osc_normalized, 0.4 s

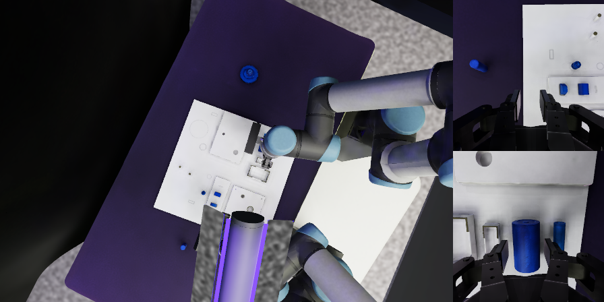R 293 -25 40, 0 0 -100, 13 -99 0, 42. L 359 277 118, 36 2 -93, 7 -100 1, 24. Camera 373 134 1343, 3 -7 -100, -91 -42 0

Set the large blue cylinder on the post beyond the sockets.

[0.003, 0.004, -0.002, 0.000, 0.002, -0.013, 0.95, 0.000, 0.000, 0.000, 0.000, 0.000, 0.000, 0.42]
